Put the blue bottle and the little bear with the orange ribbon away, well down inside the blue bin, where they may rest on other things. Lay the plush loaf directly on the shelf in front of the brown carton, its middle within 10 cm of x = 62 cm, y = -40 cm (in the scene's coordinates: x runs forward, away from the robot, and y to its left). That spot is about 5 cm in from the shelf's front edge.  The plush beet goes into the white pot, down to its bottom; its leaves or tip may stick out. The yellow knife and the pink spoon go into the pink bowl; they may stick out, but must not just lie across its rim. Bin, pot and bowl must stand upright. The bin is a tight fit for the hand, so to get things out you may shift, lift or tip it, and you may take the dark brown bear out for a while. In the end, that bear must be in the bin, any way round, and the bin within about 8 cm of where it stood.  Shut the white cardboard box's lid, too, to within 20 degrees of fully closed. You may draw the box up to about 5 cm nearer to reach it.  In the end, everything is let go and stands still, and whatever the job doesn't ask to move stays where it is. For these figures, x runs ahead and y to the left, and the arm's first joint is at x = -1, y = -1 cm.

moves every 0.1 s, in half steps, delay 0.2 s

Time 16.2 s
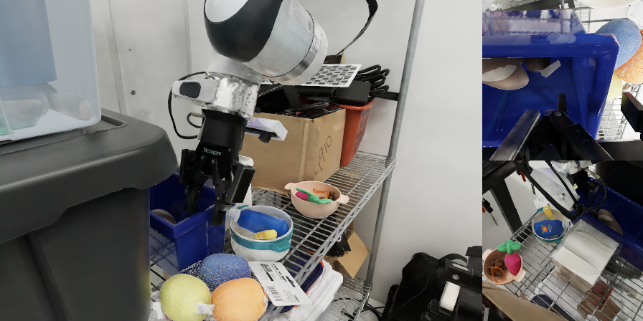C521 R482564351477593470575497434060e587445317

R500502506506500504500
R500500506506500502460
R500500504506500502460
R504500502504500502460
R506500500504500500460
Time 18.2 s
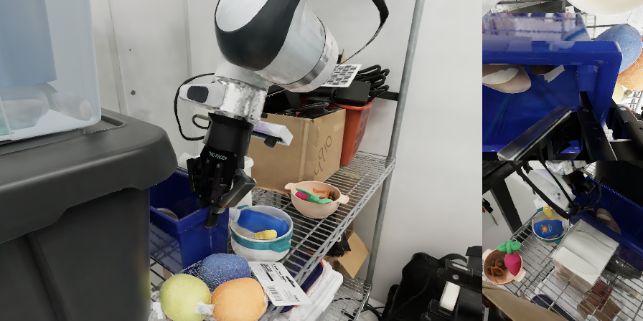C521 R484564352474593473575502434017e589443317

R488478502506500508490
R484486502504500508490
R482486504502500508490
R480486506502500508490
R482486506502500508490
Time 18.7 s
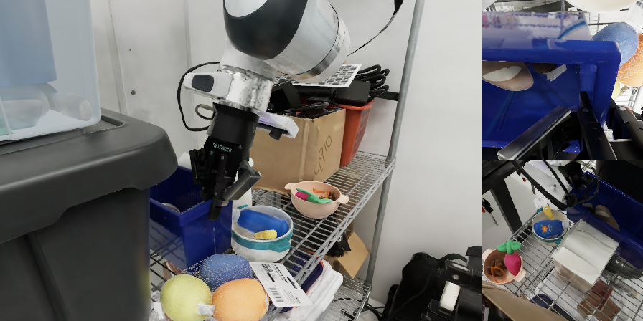C521 R485561351473593476575505434017e591439315

R486490504
R492494502
hold
hold
hold
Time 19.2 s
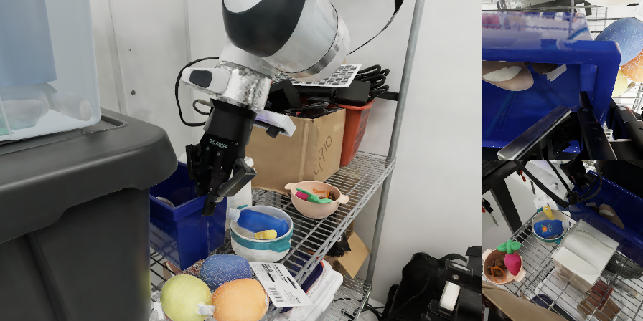C521 R483559352470593477575508434017e591439315

hold
hold
R502472502
R504446502
R508416506
R516400506
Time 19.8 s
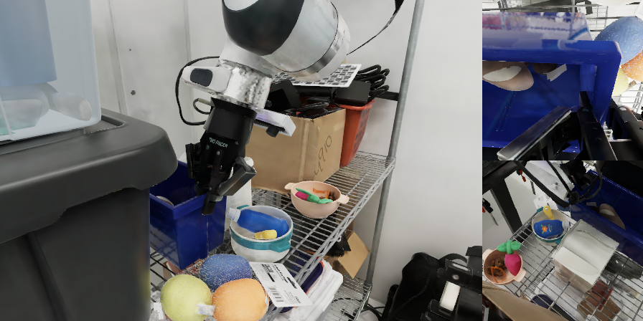C521 R482558352469592477574509434017e592438315

R524392508
R528392508498498494490
R530396506
R526396504500498496490
R522404502
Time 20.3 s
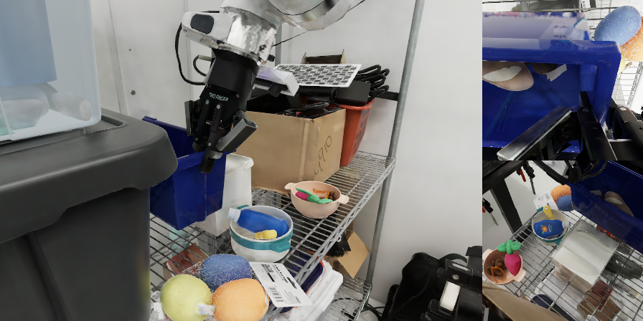C521 R483540355467592478574510433017e596431311

R518410500
R516440498
R512468498
R508488504498512498490
R504500508496526498490
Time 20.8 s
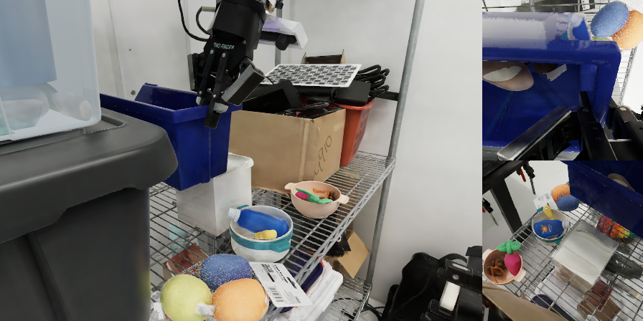C521 R485523355468592479574511434017e599423305

R498502516498548498490
R496502526500564498490
R494500530502574498490
R494498528502578496490
R492496526502578496490
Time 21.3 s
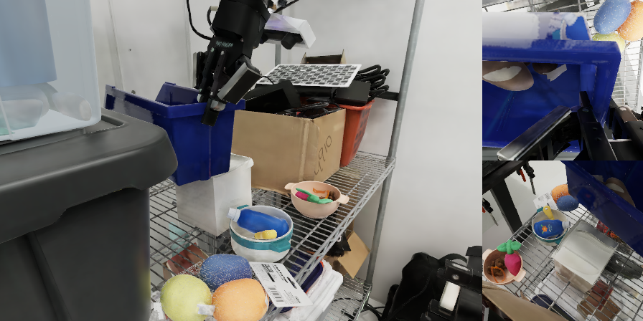C521 R484524357463592485559510420017e599422303

R490494524502578496490
R490496528502578498490
R490498530504578496490
R486510534504568496490
R482520534504556496490
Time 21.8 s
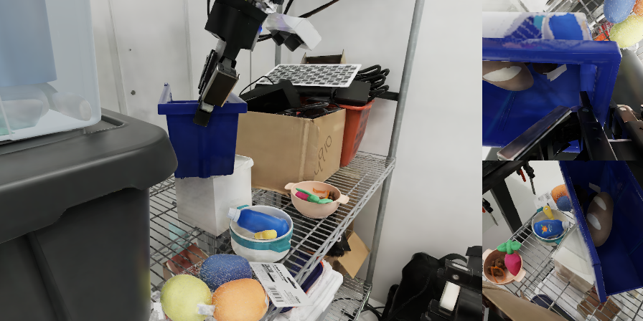C521 R482524361461592502515509401017e595419297

R484528526504538498490
R488534522504522498490
R492538520504512498490
R494544518504506496490
R494536516504504496490
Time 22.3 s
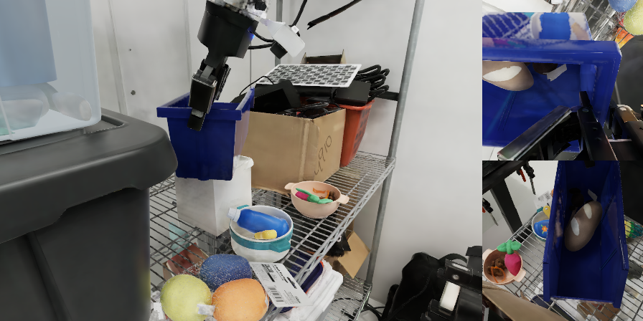C521 R480527364463592513488509401017e590419294

R492526514504504496490
R492516512504504498533
R492510512504502498533
R492510512504502498532
R496514506502502496523
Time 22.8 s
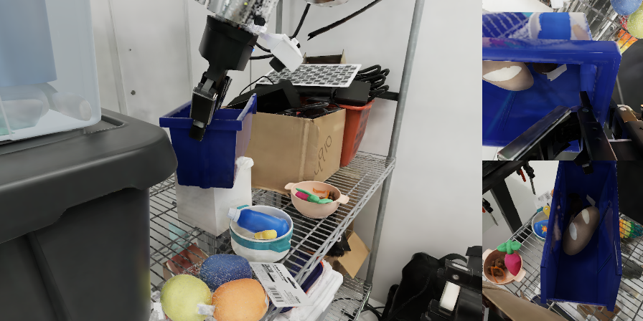C521 R480530365463592514486509401022e589421295

R498516504500504496513
R498518502
R496516502
R498512502
R498506502
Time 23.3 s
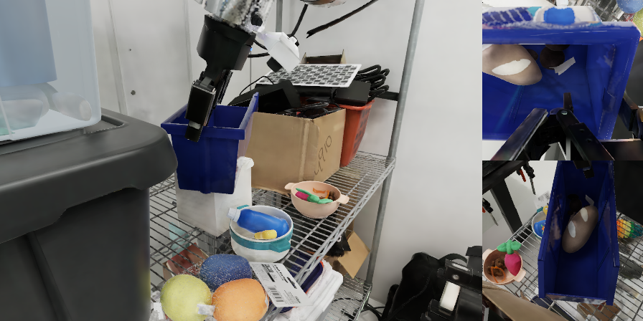C521 R480531366464592516485512402050e588421295

hold
hold
hold
hold
hold
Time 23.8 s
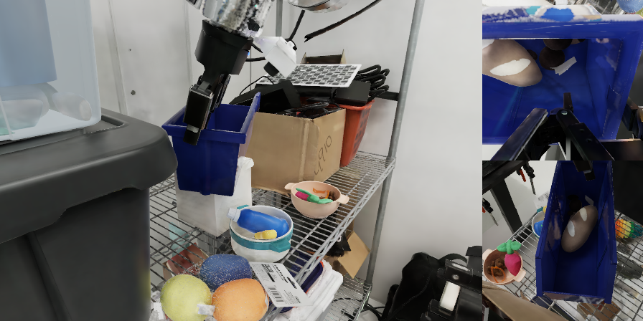C521 R479532366464592516485511402050e588422296

R504500500
R504500500
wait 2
R502474500
R502446500
R512424516
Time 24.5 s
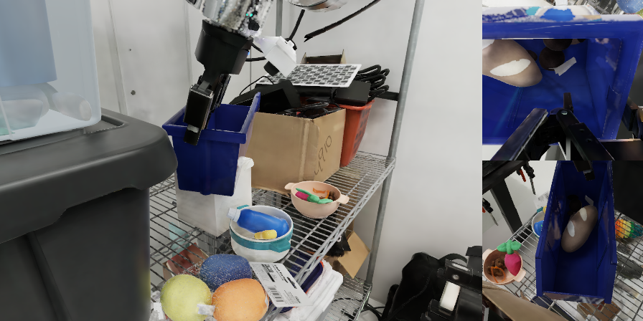C521 R479532366465592516485511402050e588422296

R524408528
R542422554498498498500
R554442574496498496500
R537460584490498482516
R515470588486498470516
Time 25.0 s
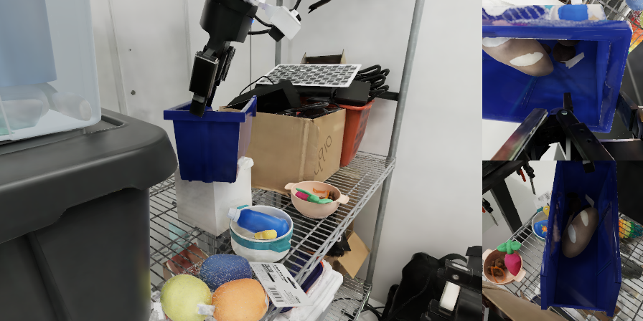C521 R483521373467593517484512402050e590420295

R483476580482498460529
R458486570484498462519
R448500552486500470515
R442504548490502476516
R448504546492502478507
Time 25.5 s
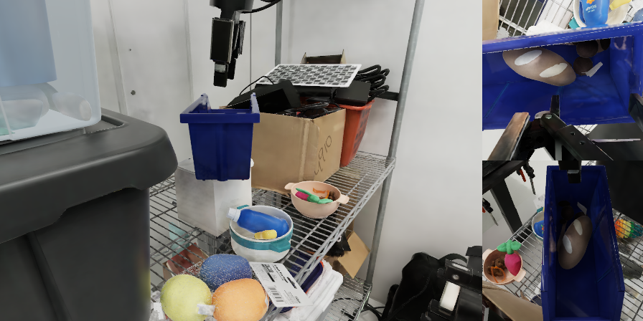C521 R490514386489599508485507401077e586428301

R458504534494500486506
R458498532
R464488524e470560512
R474490514e484532506
R480496506e492516502
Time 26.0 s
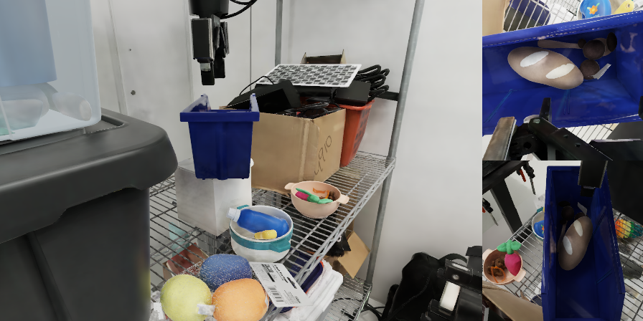C521 R486515392503600503485504401088e573447308

R482500500e496508500
R484502496e498502498
R488502496e502496498
R494500498
Re508486498
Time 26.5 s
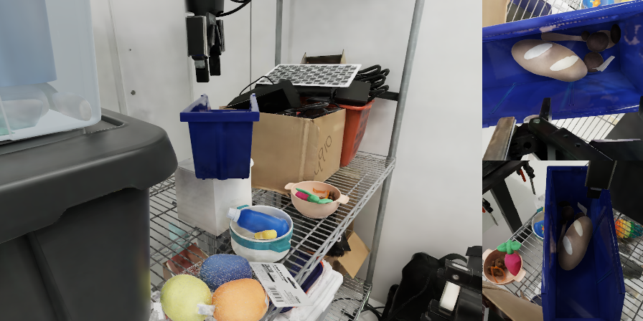C521 R483514393502600504485504401088e570451309

Re508484498
Re510482498
R502500496e510482498
R500500494e508482498
R500500496e508482498
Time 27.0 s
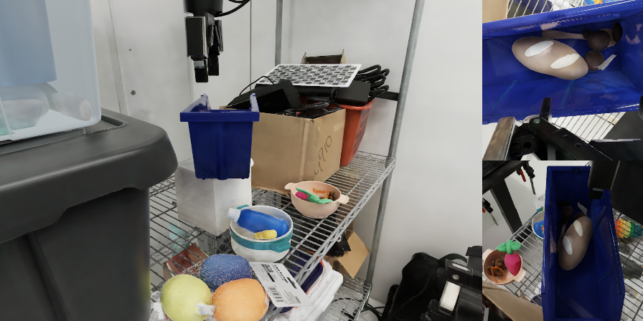C521 R483514393502600504486504401088e570452309

Re508482498
Re508482498
Re508482498
Re508482498
Re508482498
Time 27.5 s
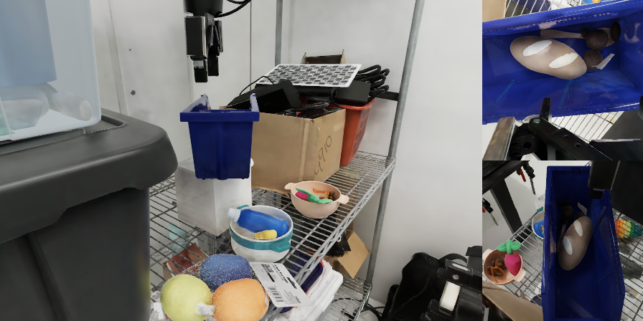C521 R483514393501600503486504401088e570452309

R508508510502486500500
R514520522502474498500
R522534542504454498500
R526546560506442500500
R528558576508434500500
R529564580510430500500
R520582568508438502500
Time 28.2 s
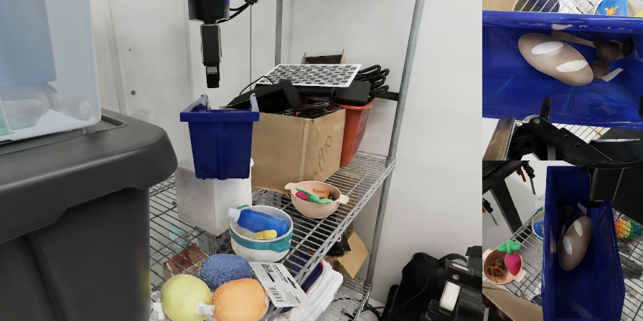C521 R486518397502600504509504401088e571454310

R510596554506448502500
R500608534504466502500
R492614520502480504500
R488598512502490504500
R488580510502496504500
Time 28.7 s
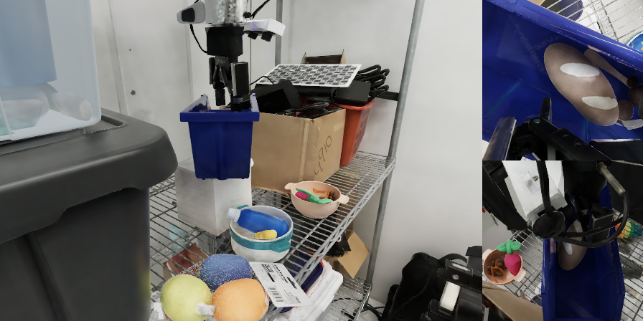C521 R492534406502600506541505409088e573459315

R490562512504498504500
R490552512504498504500
R492534512506498504500
R492520514506498504500
R494510512504500504500
